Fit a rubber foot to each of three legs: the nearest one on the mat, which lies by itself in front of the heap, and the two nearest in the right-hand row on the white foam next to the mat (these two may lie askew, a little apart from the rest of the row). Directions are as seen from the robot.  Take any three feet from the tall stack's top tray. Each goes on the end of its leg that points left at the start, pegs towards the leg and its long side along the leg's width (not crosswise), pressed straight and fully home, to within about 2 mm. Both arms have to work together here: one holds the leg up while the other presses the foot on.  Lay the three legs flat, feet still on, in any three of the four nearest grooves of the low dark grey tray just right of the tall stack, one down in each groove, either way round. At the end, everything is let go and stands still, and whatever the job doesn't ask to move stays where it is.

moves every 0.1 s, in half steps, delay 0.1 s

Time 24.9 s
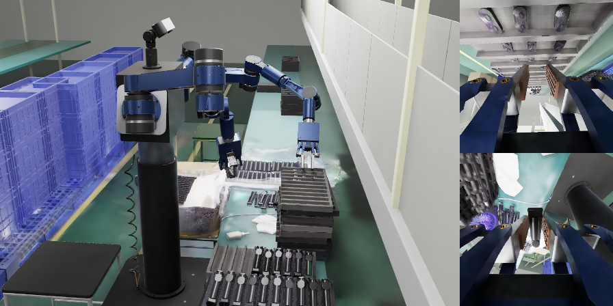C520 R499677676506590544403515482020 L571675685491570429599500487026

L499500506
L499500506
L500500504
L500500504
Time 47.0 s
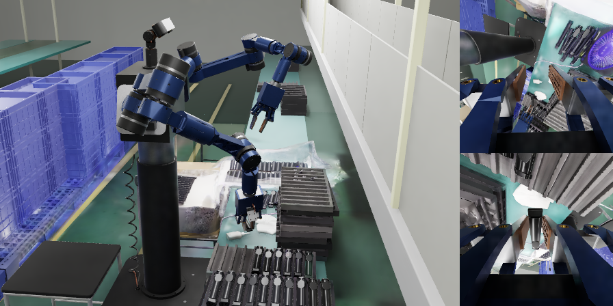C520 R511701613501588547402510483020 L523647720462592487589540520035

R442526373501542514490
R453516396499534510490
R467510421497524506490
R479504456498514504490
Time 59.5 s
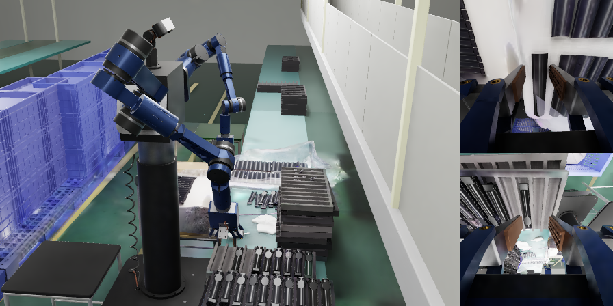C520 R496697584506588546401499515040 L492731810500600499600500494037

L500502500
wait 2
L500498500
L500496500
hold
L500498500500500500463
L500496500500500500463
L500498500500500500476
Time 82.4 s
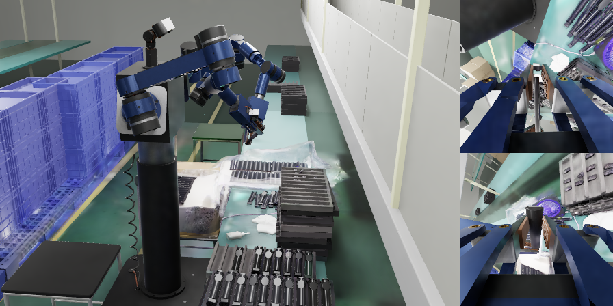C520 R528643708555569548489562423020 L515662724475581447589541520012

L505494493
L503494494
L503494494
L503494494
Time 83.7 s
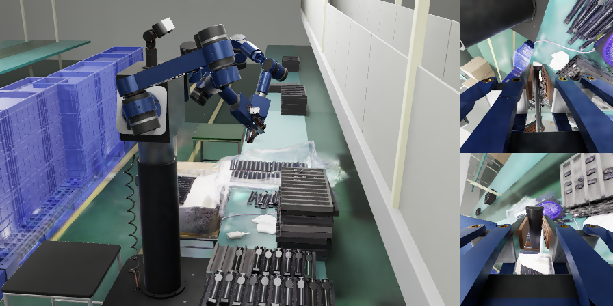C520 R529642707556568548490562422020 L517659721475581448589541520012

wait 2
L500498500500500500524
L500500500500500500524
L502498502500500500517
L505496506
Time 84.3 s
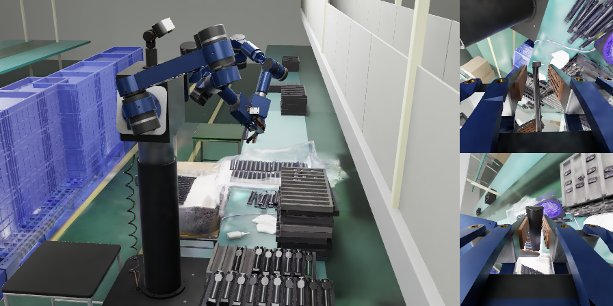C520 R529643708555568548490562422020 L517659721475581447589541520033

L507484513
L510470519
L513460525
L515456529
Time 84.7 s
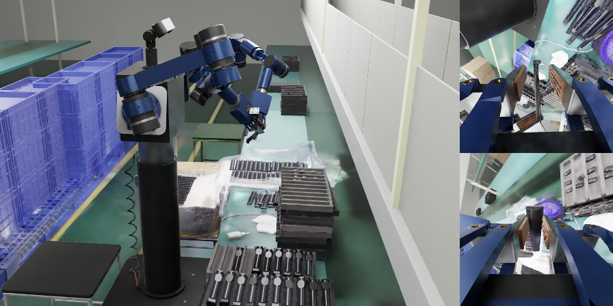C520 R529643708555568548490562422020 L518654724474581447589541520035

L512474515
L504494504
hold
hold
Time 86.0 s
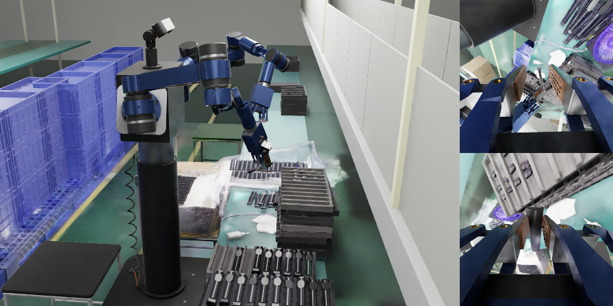C520 R532672672530589534449546427020 L520650727475581447589541520035

R453606342509536551490
R441594343511542549490
R432582348513542545490
R430570355514544539490
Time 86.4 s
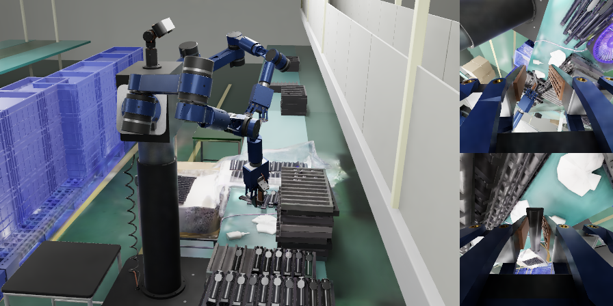C520 R520693640505593537419525448020 L520650727475581447589541520035

R431558361512546533490
R435542364511548527490
R440530372508546521490
R445522377504544518490
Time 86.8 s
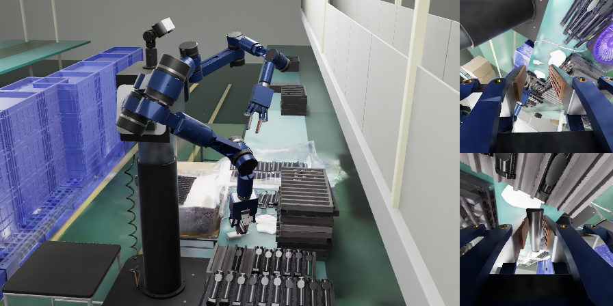C520 R506704612498589546402508480020 L520650727475581447589541520035

R454516390501540510490
R463508401499536506490
R469504417499528506490
R476502442498518504490
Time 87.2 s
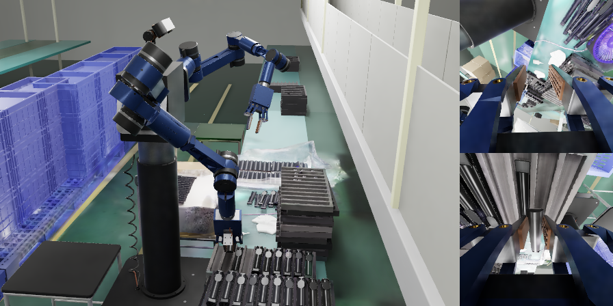C520 R497706591504588548400501508020 L520650727475581447589541520035

R488502465498510502490
R497500486
hold
hold
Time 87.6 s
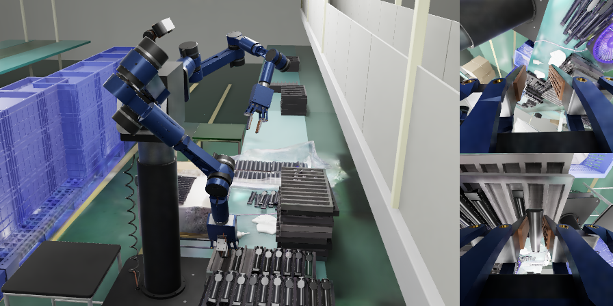C520 R495706584506588547401499515020 L520650727475581447589541520035

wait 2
R500516500
R498546502
R496550504
R494524505
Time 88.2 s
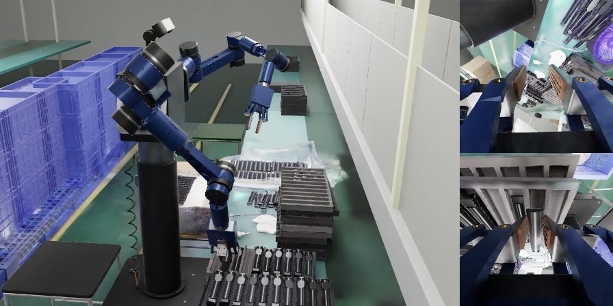C520 R495712584507588546401500515020 L520650727475581447589541520035

R496504502
hold
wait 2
R500500500502500500523
R502498498500500500523
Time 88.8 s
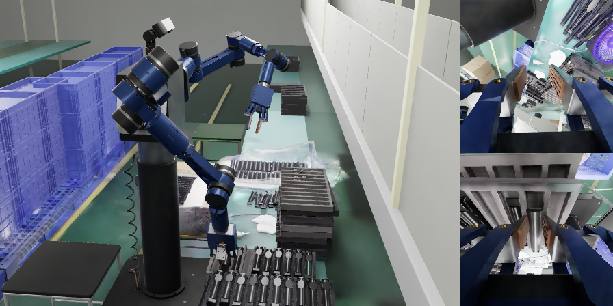C520 R494714585506588547401500514020 L520650727475581447589541520035

R500498498500502500520
R500498502502500498505
R500486500
R500472502
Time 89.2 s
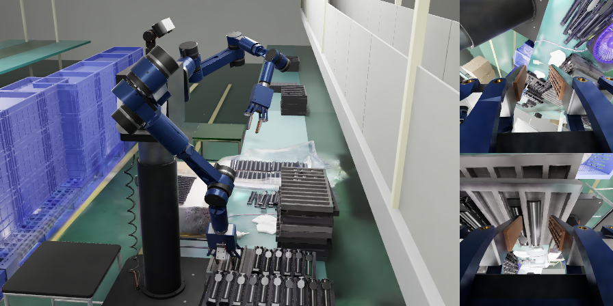C520 R494713584507588547401500515040 L520650727475581447589541520035

R496448500
R496426498
R502454498
R504488500
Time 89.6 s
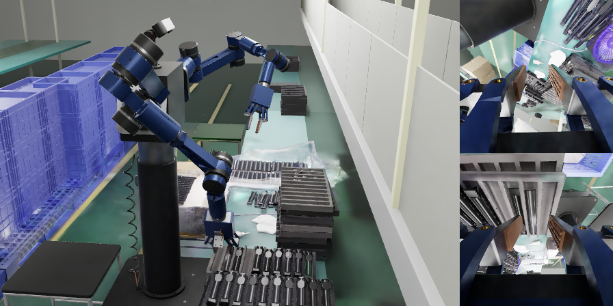C520 R493703584506588547401499515040 L520650727475581447589541520035

hold
hold
hold
R502496504
R510488515500502502500
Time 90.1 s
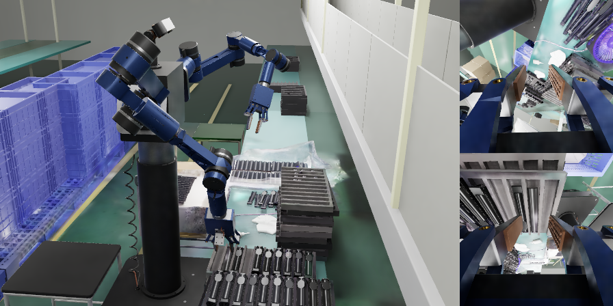C520 R493702585507588547401500515040 L520650727475581447589541520035

R519476528502502504500
R526464539504502502500
R531456549504504502500
R532448553502506504500
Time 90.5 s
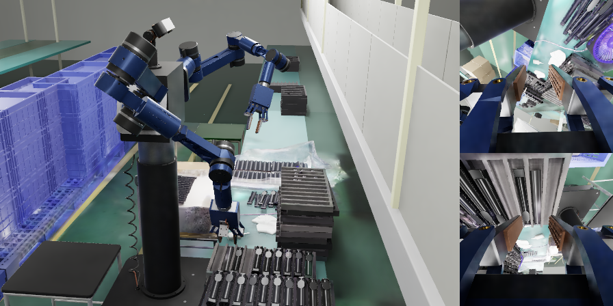C520 R497696591506587548402497518040 L520650727475581447589541520035

R532442553500506502500
R534440551498506500500
R531438547496508500500
R531438541496508500500
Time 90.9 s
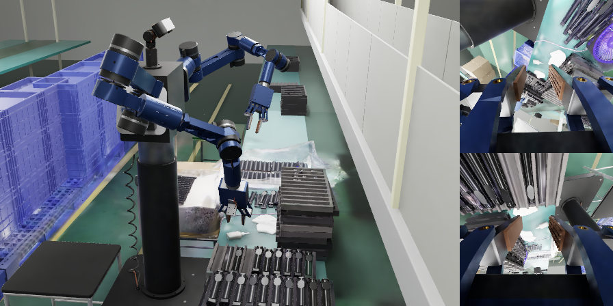C520 R504684602506588547403494524040 L520650727475581447589541520035

R530440537496508498500
R527444531494510497500
R523452524494510497500
R516462518496508496500
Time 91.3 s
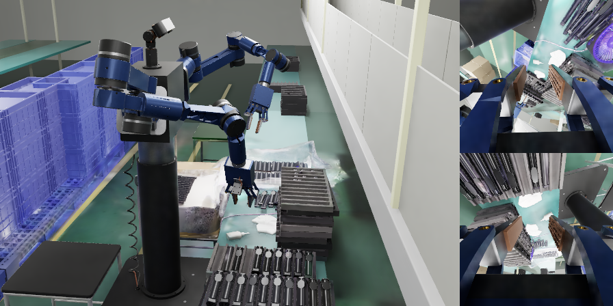C520 R509673608510590542406495532040 L520650727475581447589541520035

R511470513498504496500
R507482507498502496500
R502494504
hold
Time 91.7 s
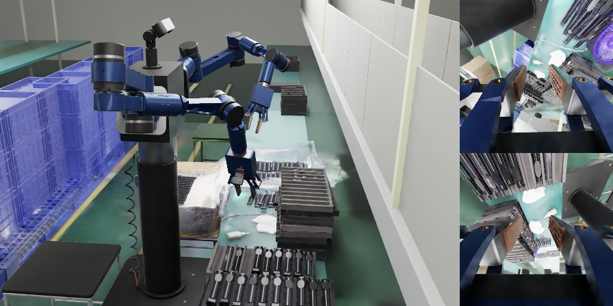C520 R511667611513591539407498535040 L520650727475581447589541520035

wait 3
R504500500
R514500501500502502500
R526500503498506504500
R539500508498506504500
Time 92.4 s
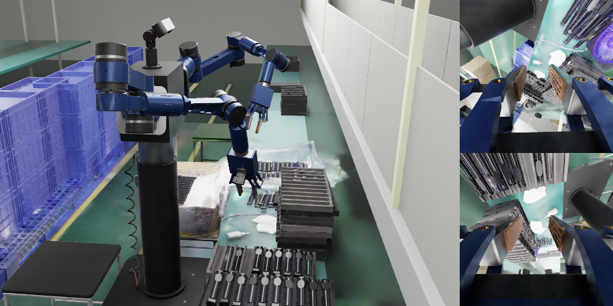C520 R513667611513591539407497537040 L520650727475581447589541520035

R552500513498508504500
R560500518496510504500
R569500527494510505500
R576502538495512507500
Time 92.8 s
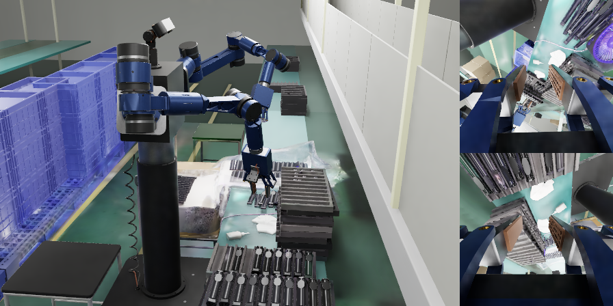C520 R525667613512593536411495544040 L520650727475581447589541520035

R580502550495514507500
R581502560494516505500
R580504574494516505500
R578504586494516505500
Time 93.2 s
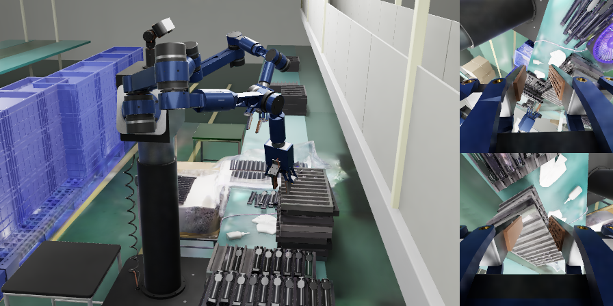C520 R543668624513595530418493556040 L520650727475581447589541520035

R573504597494516503500
R566504606494518503500
R556506613494518503500
R545506616494516501500
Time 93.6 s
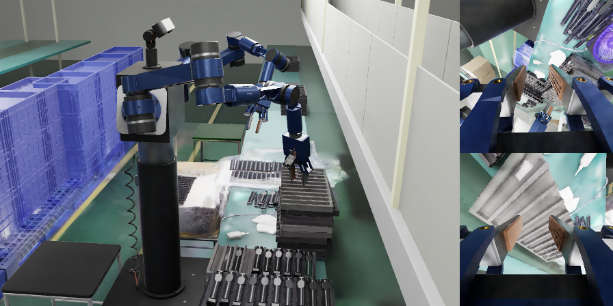C520 R559669644514596524427494569040 L520650727475581447589541520035

R532506615494516499500
R522508612496516498500
R511508607496514498500
R505508600496514498500
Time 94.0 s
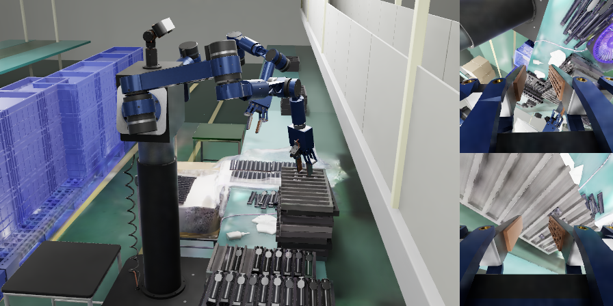C520 R567670667518597518438497578040 L520650727475581447589541520035

R499508589498512498500
R498506575498510498500
R492504561498508498500
R493504545500506498500
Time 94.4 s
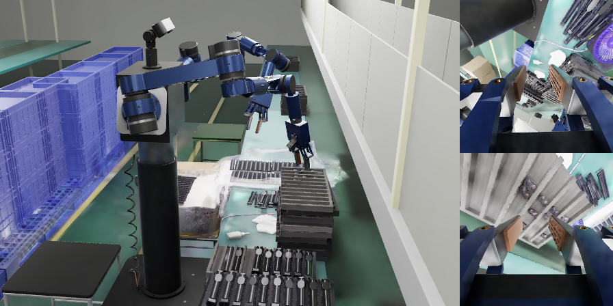C520 R567671684521597514446500584040 L520650727475581447589541520035

R495504525
R499500508
hold
hold
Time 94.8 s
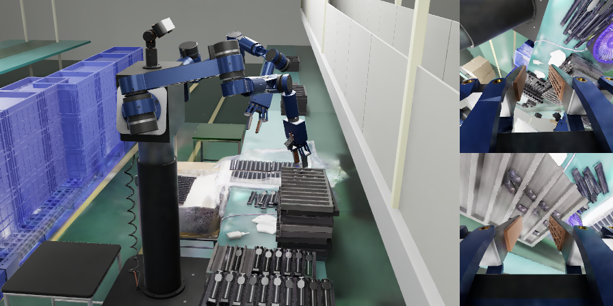C520 R566672689522597513448500585040 L520650727475581447589541520035

hold
hold
R500506500500500500481
R500510500500498500481
R498510500500498500488
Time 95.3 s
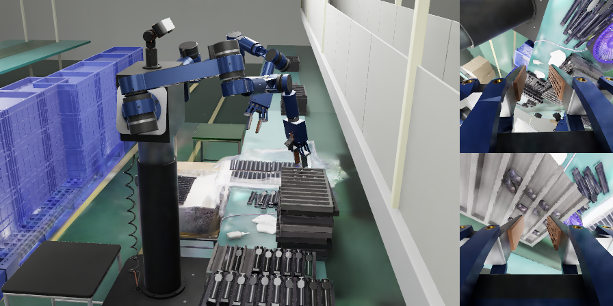C520 R567672689522597513447500585028 L520650727475581447589541520035

R500508500
R500508500
R500508500
R500508500500498500500
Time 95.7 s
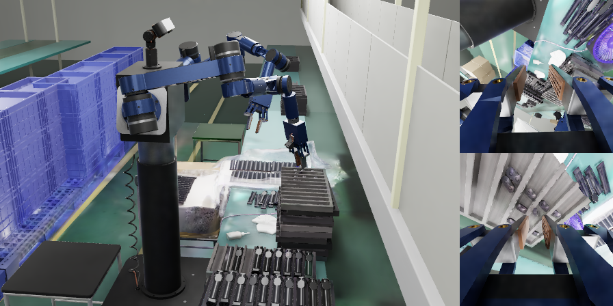C520 R567673689522597513447501585021 L520650727475581447589541520035

R500506500
R500506500
hold
R500504500
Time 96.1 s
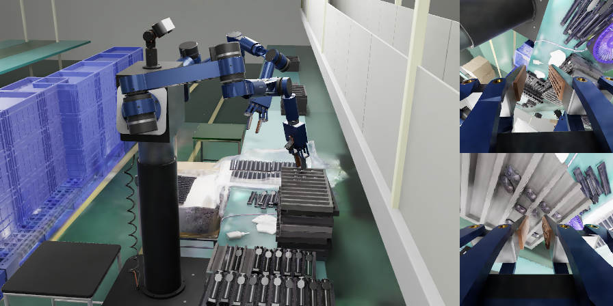C520 R567674689522597514446500584021 L520650727475581447589541520035

R500504500
R500504500
R500504500
R500504500
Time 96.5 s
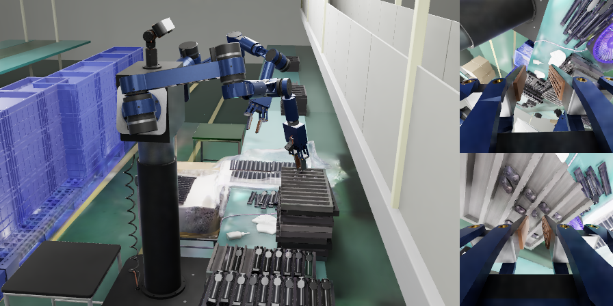C520 R567675689522597514446500584021 L520650727475581447589541520035

R500506500
R500506500
R500504500
R500504500
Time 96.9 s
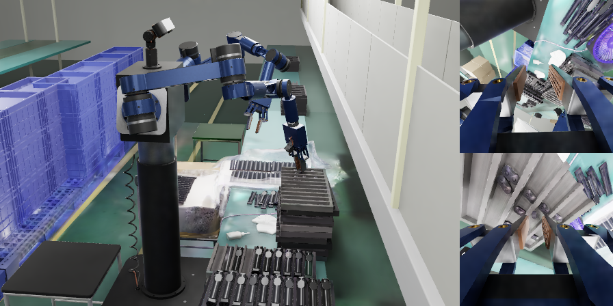C520 R567676689522597514446500584021 L520650727475581447589541520035

R500504500
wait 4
R500500498
R502500496
R502500496
hold
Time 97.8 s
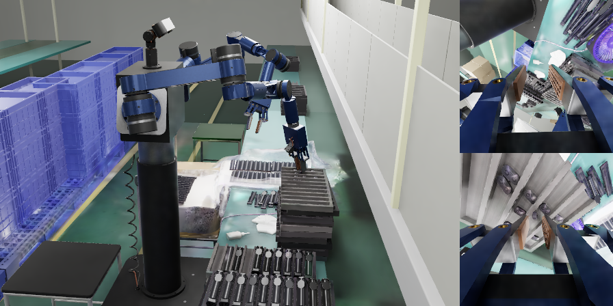C520 R567677689522597514446500584021 L520650727475581447589541520035

R500500498
R498502496
hold
R500502500
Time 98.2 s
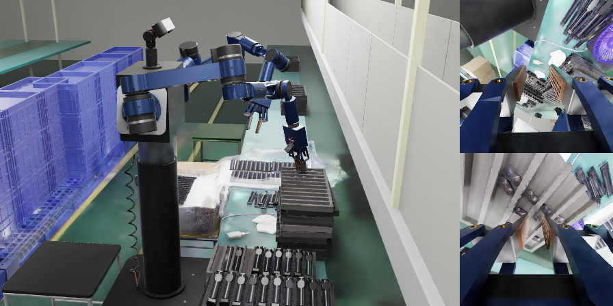C520 R567677688522597514446501584021 L520650727475581447589541520035

hold
R498502500
R498504500
hold
R500502500
hold
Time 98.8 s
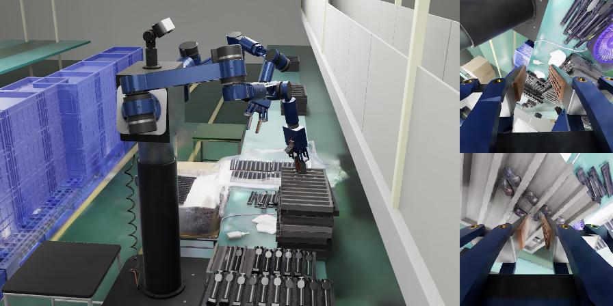C520 R566678688522597514446501584021 L520650727475581447589541520035

R500502500
hold
R500502500
R500502500
R500504500
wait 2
R500502500
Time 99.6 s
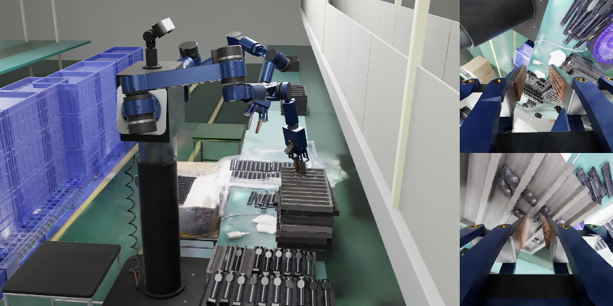C520 R566679689522597514446501584021 L520650727475581447589541520035

hold
R500504500
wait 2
R500502500
hold
R500504500
hold
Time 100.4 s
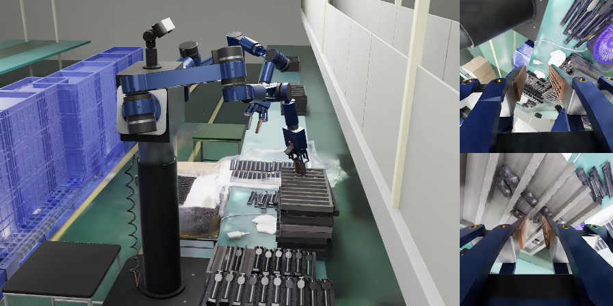C520 R566679689522597514446501584021 L520650727475581447589541520035

hold
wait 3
R498502500
R498502498
R500502500
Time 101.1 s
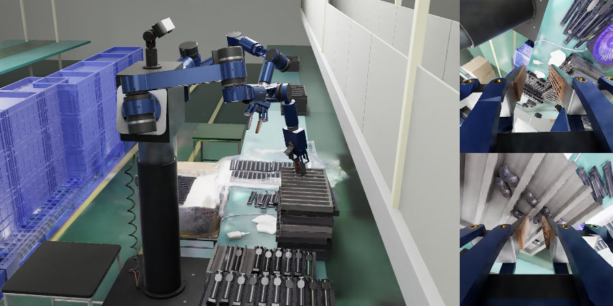C520 R566680689522597514446501584021 L520650727475581447589541520035

hold
hold
hold
R500498500
R498496498
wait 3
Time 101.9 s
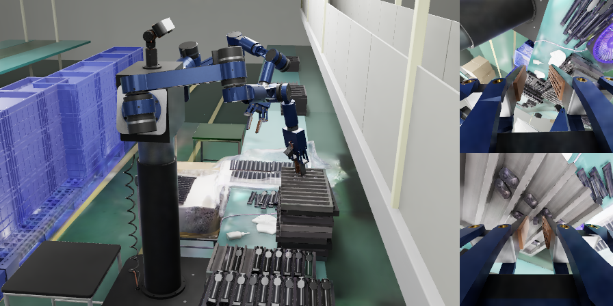C520 R566680688522597514446501584021 L520650727475581447589541520035

hold
R500498502500500500495
R498494502500500500495
R500496500500500500495
R500498500500500500494
R500500500500500500495
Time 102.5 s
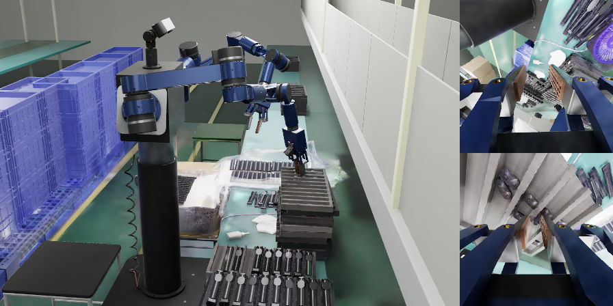C520 R566680688522597514446500584016 L520650727475581447589541520035

R500500500500500500495
R498500502500500500495
hold
hold
